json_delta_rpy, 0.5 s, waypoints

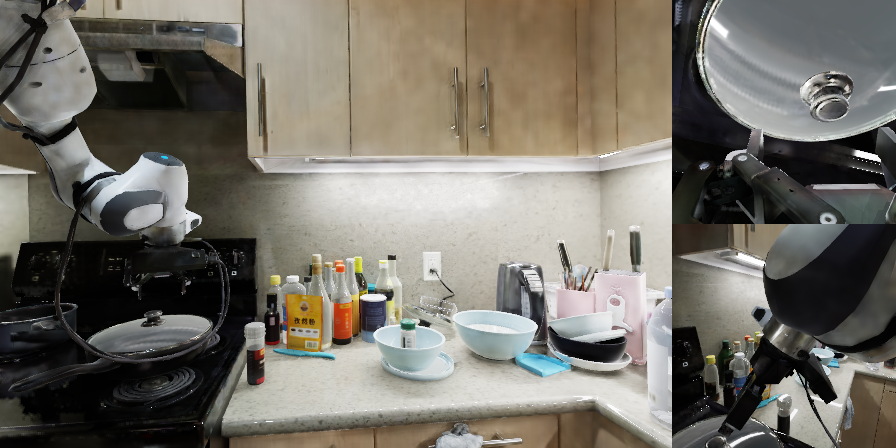R 565 367 224, 31 43 -84, -82 58 -1, 85. Camera 25 -323 387, 92 40 -1, 40 -92 -2

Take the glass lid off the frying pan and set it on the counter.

{"arm": {"position": {"x": -14.8, "y": 13.0, "z": -7.6}, "rotation": {"roll": 0.0, "pitch": 0.4, "yaw": 3.1}}}
